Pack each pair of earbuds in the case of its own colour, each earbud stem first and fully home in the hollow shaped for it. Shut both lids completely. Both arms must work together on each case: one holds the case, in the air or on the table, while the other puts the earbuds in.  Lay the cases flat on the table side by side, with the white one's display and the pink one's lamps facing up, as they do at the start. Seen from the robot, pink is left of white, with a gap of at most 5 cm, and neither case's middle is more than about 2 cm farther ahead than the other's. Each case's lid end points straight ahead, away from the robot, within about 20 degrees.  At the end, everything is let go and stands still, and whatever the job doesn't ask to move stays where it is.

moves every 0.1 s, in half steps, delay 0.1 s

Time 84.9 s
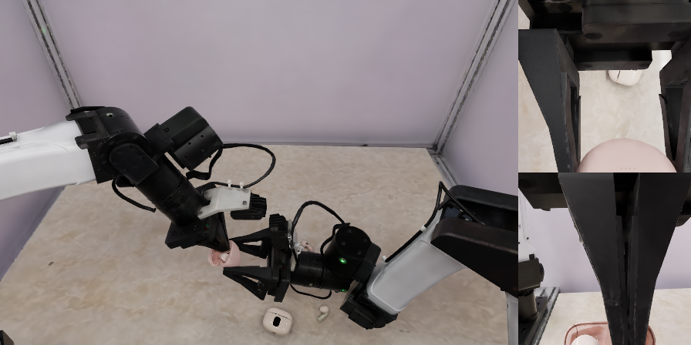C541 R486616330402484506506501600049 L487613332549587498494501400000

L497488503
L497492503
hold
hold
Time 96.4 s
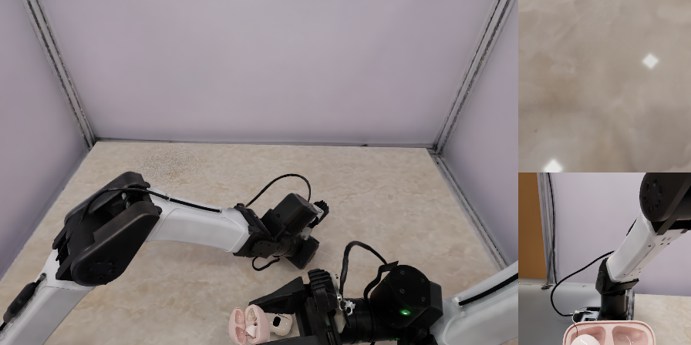C541 R497608297402484486486501599049 L530662370551572547568500427030

L495502506
L496502502
L496502502
L496502502
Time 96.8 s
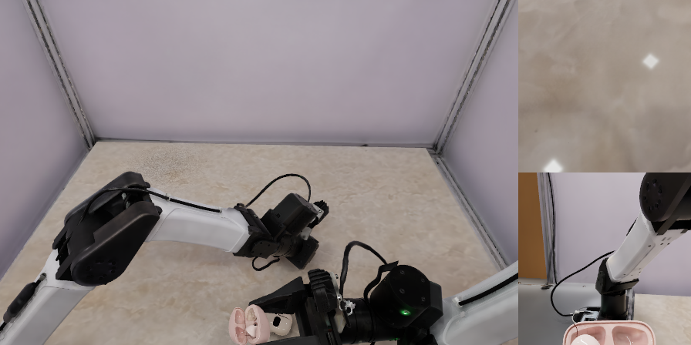C541 R497608297402484486486501599049 L530662370551572548568500427027

L496502502
L496502502
L496502502
L496502502
L496502502
L496502502
L496502502
L496502502
L496494502499498501522
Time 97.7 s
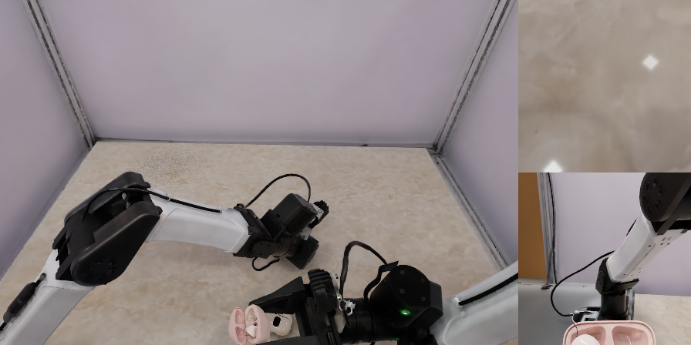C541 R497608297402484486486501599049 L530662370551571548568500427027

L496486502499500501522
L488480483497500506515
L481474468495500509500
L471440467497498506500
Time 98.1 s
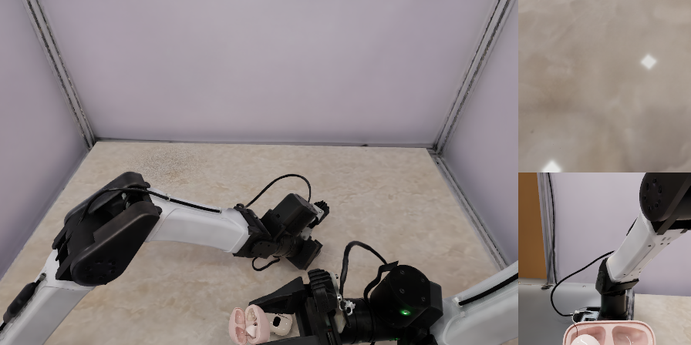C541 R497608297402484486486501599049 L530662369551572547567500426048

L464406474500494503500
L461392471505496494500
L465378473511496483500
L484412493512496481500
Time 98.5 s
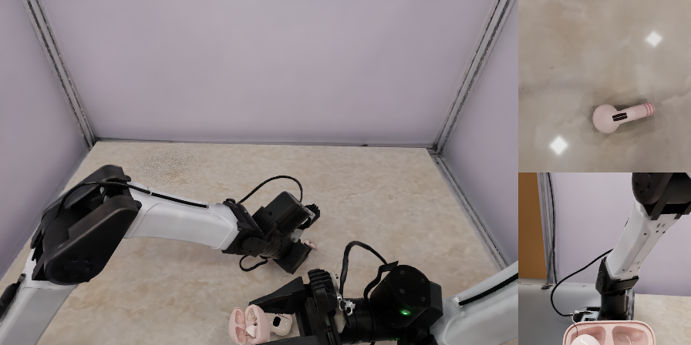C541 R497608297402484486486501599049 L521659364545578543568502426048

L509450517511494483500
L536464523512496481500
L540472513509498484500
L541472506509500484500
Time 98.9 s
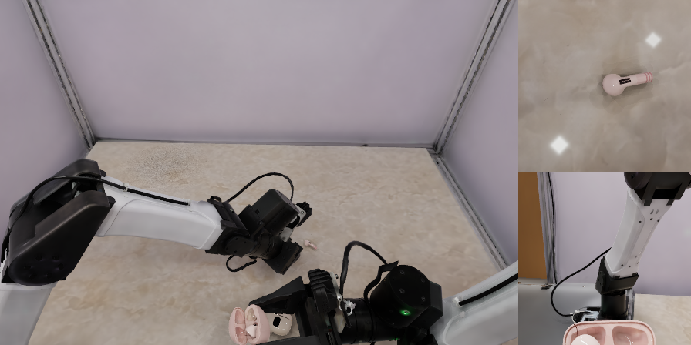C541 R497608297402484486486501599049 L517656362546577544567502426048

L540470504509500484500
L538466506509500484500
L536468506510498487500
L534468507510498487500
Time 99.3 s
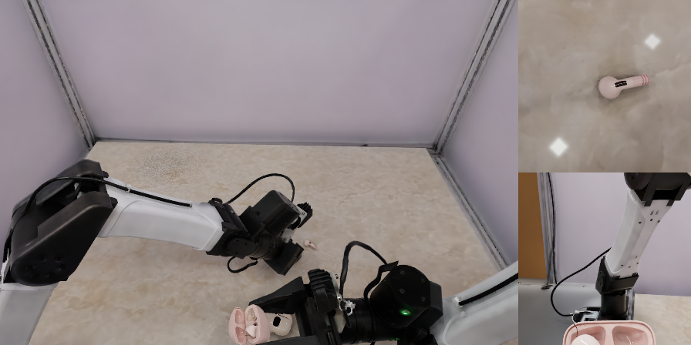C541 R497608297402484486486501599049 L518656361547577544567502426048

L533468509510498487500
L531468510510498487500
L530468512510498487500
L530470512508498488500
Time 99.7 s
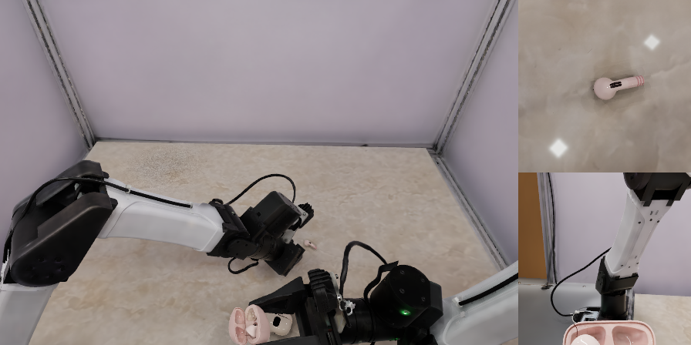C541 R497608297402484486486501599049 L519655361547576545567502426048

L526474511505498489500
L517478511504498490500
L507488507503498494500
L500496503
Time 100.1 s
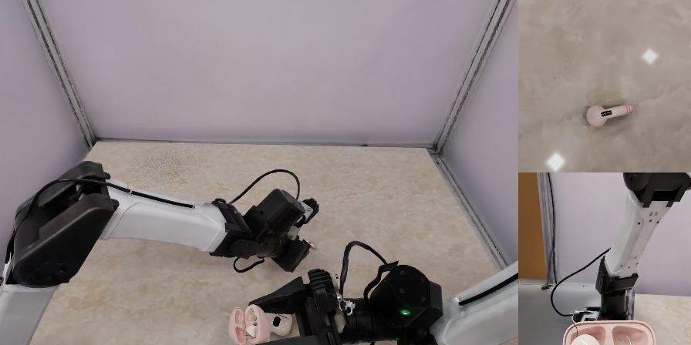C541 R497608297402484486486501599049 L522652363551572547567501426048

hold
hold
hold
L506504505497490503500
L516508512496480504500
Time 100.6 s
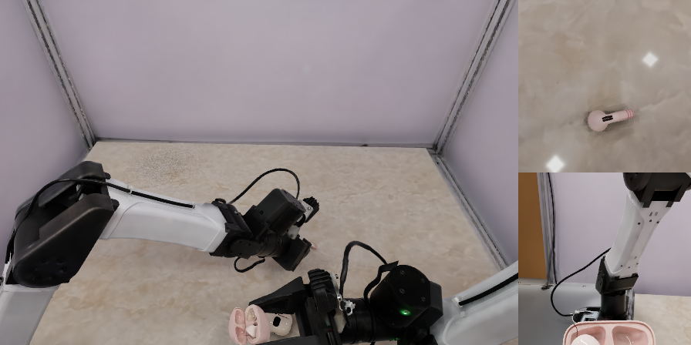C541 R497608297402484486486501599049 L522652363551572548568501427048

L533520523496464504500
L539540526496452507500
L518558536496456510500
L492566547495464511500
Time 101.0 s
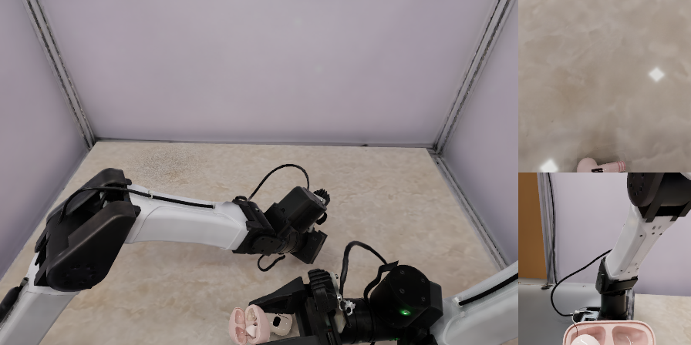C541 R497608297402484486486501599049 L531652367546569555578499437048

L477560536495478511500
L484542523499488507500
L491528516499494504500
L495522509
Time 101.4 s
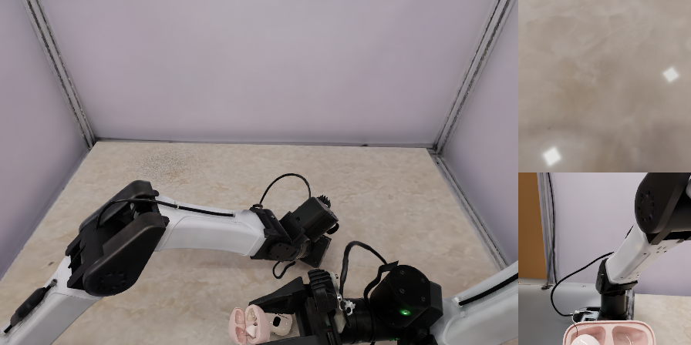C541 R497608297402484486486501599049 L532661370538572558584500445048

L496516507
L496510507
L496506507
L496504507
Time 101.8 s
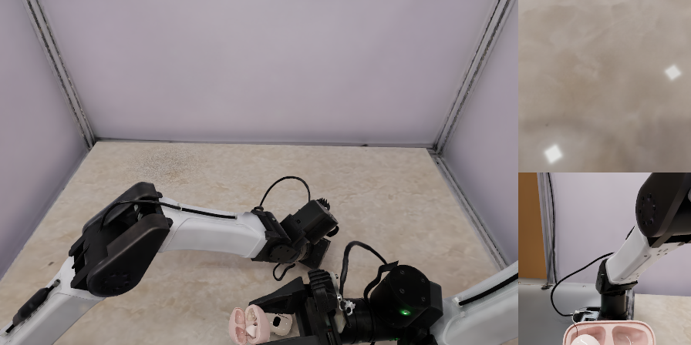C541 R497608297402484486486501599049 L532662371537572558584501445048

L496504507
L496504507
L496504507
L495504506
L495504506
L496502504
L497502503
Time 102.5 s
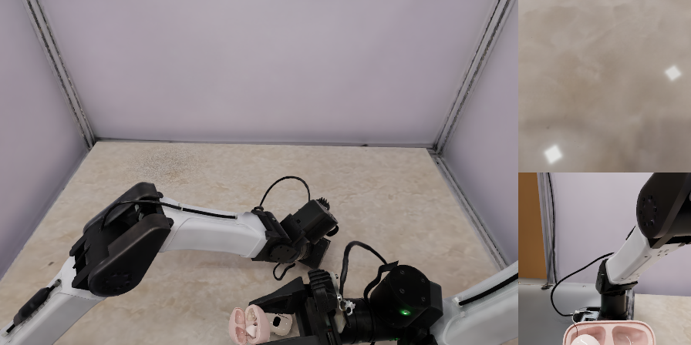C541 R497608297402484486486501599049 L531662371537572558584501446048

hold
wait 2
L499502499501500501495
L499502499501500501495
L499502499501500501492
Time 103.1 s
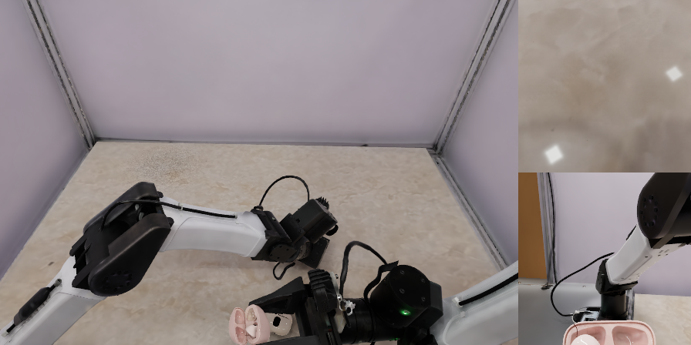C541 R497608297402484486486501599049 L531662372537572559584501446044

L500502497500500500492
L500502497500500500492
L500502497500500500492
L500502497500500500492
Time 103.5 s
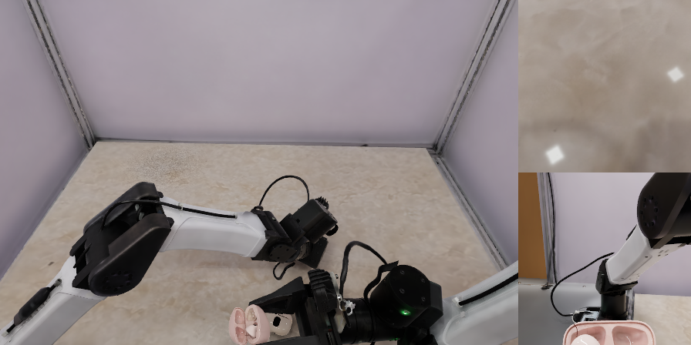C541 R497608297402484486486501599049 L531662372536572559584501446035

L500502497500500500493
L500502497500502500495
hold
hold
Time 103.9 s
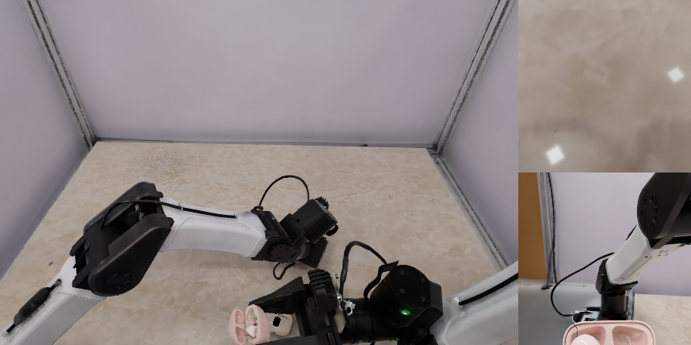C541 R497608297402484486486501599049 L531662372537572559585501447031

L498502496499500501506
L498504496
L497504497
L496504499
L496504499
L497504497
L497504497
L497504497
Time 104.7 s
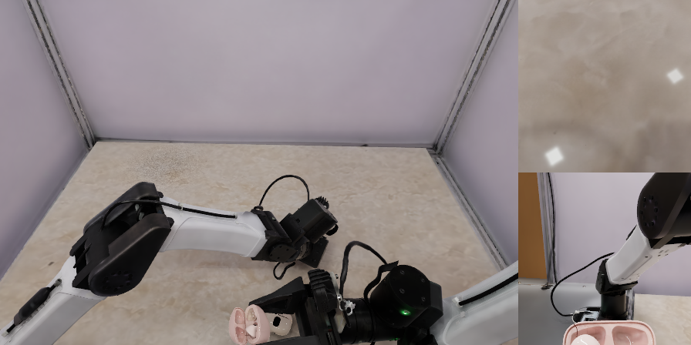C541 R497608297402484486486501599049 L531662372537572559585501447031

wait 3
L496480499
L491458497500498503500
L474438498499488504500
L459416500496480507500
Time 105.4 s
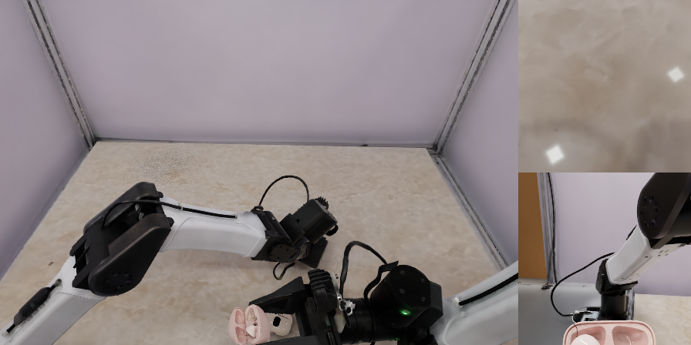C541 R497608297402484486486501599049 L530662372535573559585502447031

L418428505498456511500
L389438510502438513500
L380438516512428508500
L376436518519426504500
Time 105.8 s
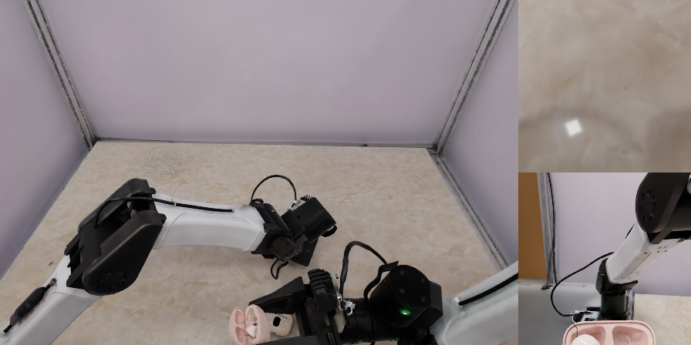C541 R497608297402484486486501599049 L520661371517577561592508463031

L401456514520440502500
L425472512520454499500
L456482508517472497500
L472492507511484497500
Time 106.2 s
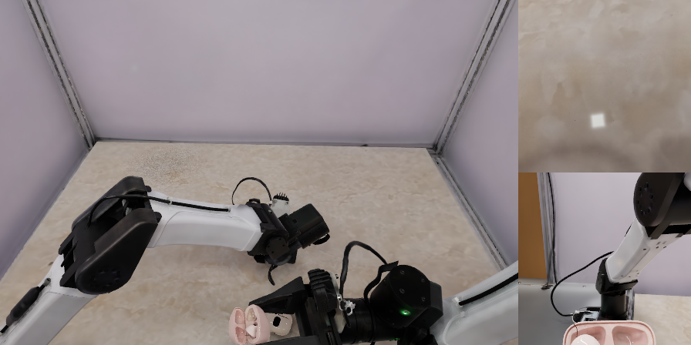C541 R497608297402484486486501599049 L507661372497574567598514489031

L482492505508492497500
L486496503506496500500
L487494502
L489494500
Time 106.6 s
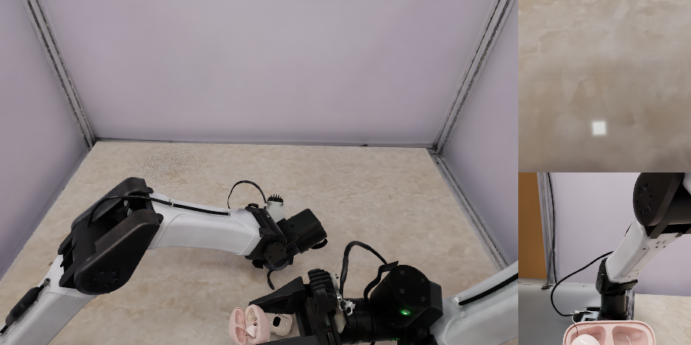C541 R497608297402484486486501599049 L505662373495571570599513494031

L487494499
L487494499
L487494499
L487494499
L490494499
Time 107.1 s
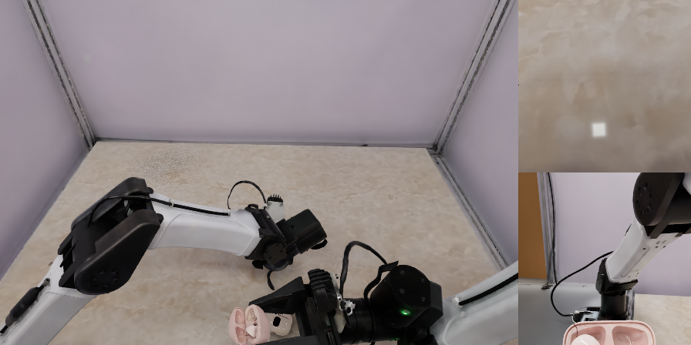C541 R497608297402484486486501599049 L505662373495570571599513494031

L490494499
L491494497
L493494499
L494494500
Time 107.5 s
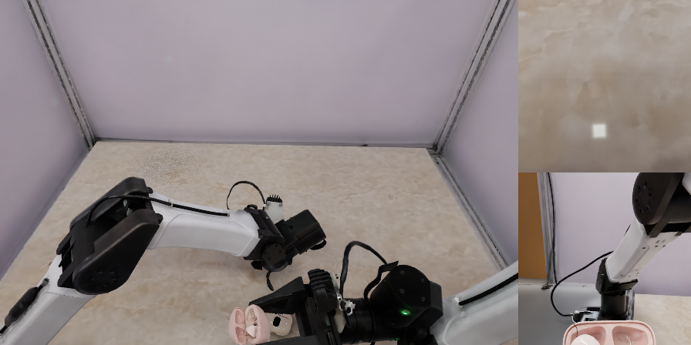C541 R497608297402484486486501599049 L505662373495570571599513495031

L496494499
L497494500
L497496500
L501496501
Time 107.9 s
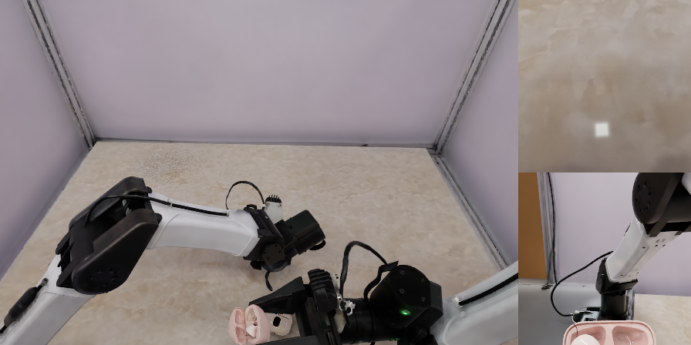C541 R497608297402484486486501599049 L504662373494571571599514495031

L503496503
L503496503
L504496501
L504496501
L504496501
L504496501
L504496501
L504496501
L504496501
L504496501
L504496501500500497521
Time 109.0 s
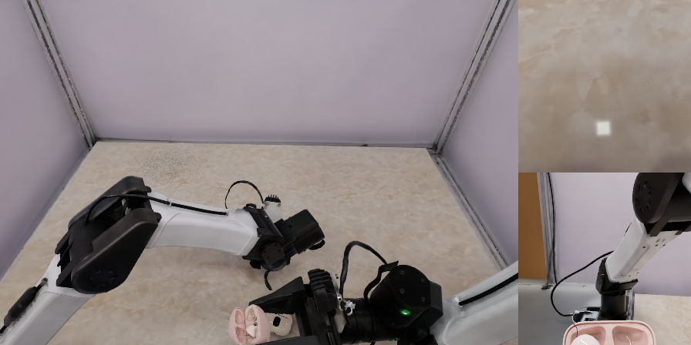C541 R497608297402484486486501599049 L503662373493571570599515495031

L503494500500500497521
L512470484500502497516
L522446468501506499500
L523420458499508499500
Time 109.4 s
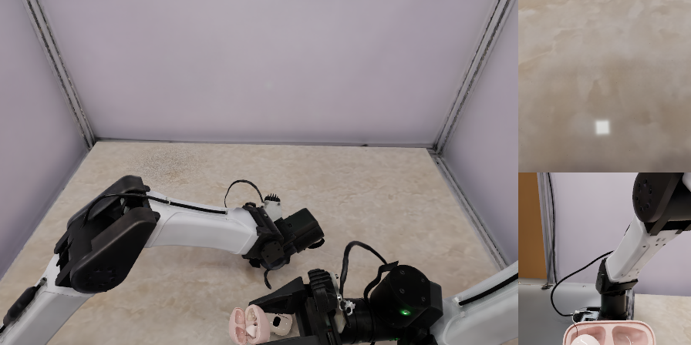C541 R497608297402484486486501599049 L503661372493571570599515495051

L525400453497508494500
L506426479482520505500
L479464508467532515500
L467504521453550524495
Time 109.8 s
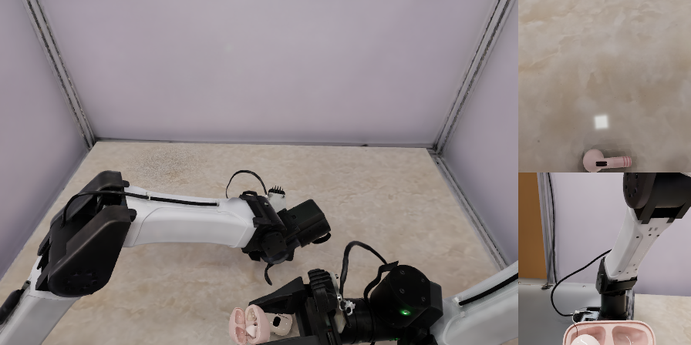C541 R497608297402484486486501599049 L505650367497574567598514488051

L461528529444564527495
L475524518443578517492
L494510500444590507492
L511494491450598492492
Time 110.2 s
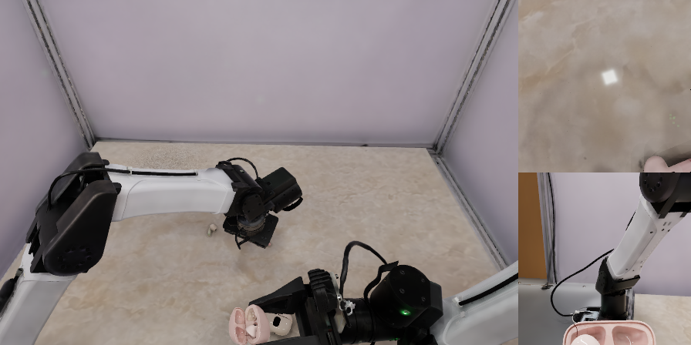C541 R497608297402484486486501599049 L495654373500589545591519462044

L518484490457602481492
L520478494467604468492
L520478497473604458494
L520480497483604451500
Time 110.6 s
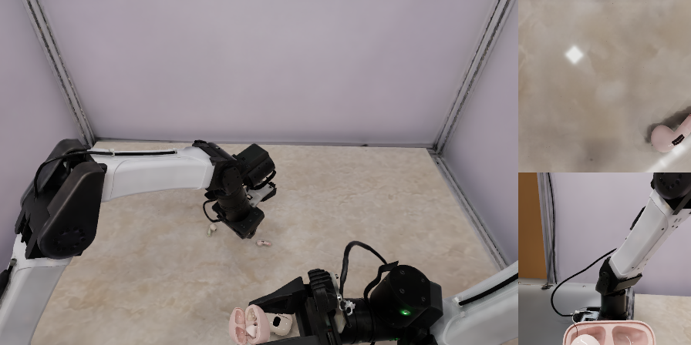C541 R497608297402484486486501599049 L492654375519596520568502427033

L518486495490604444500
L515488495499602436500
L513484498508598428500
L511476505520592420500
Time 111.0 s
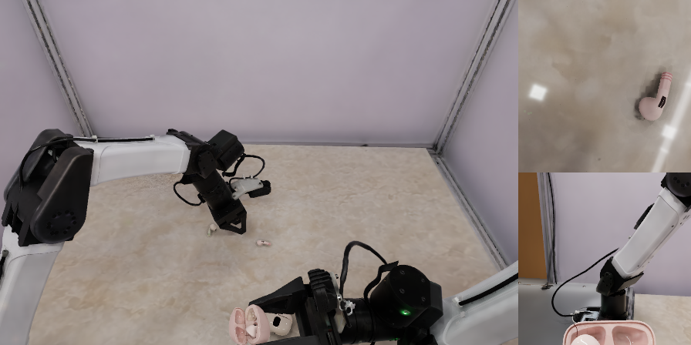C541 R497608297402484486486501599049 L489653377543590499532484407032

L509466511531586414500
L512468508536578413500
L516472501537570414500
L531492485525552436500
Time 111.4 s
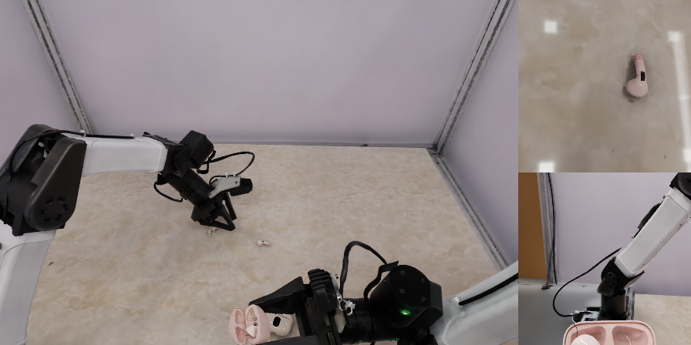C541 R497608297402484486486501599049 L485652380570570486490490401032

L543514466511536456500
L544520465502524474500
L541522465497518483500
L536520471495516487500
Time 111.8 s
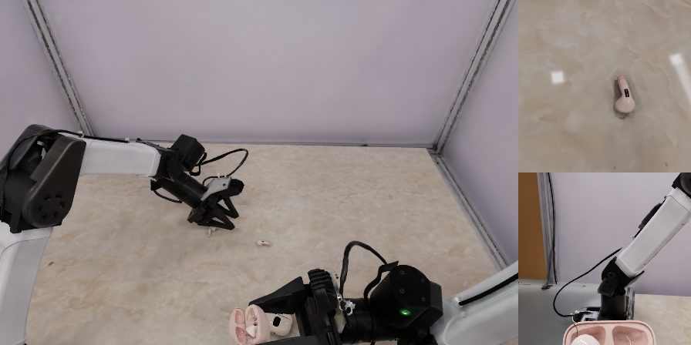C541 R497608297402484486486501599049 L487651378577561483478499402032

L529520475494514489500
L525522479493512490500
L522524482493510490500
L521524484493510490500
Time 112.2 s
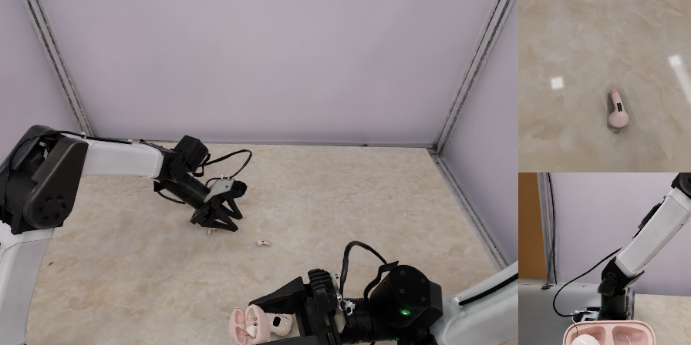C541 R497608297402484486486501599049 L488651377577561482477500403032

L521524484493510490500
L519524482491510492500
L518522484493508493500
L514510491497504494500
